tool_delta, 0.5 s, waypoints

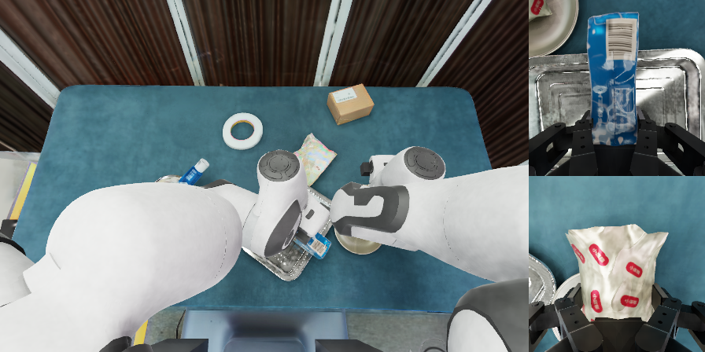R 268 804 217, 0 100 0, 100 0 0, 73. L 69 787 171, 15 98 -11, -63 1 -78, 38. Camera 834, -1 93 37, 100 1 0

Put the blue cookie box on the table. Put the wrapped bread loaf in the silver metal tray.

R492499440500499500501 L509509440499500500462
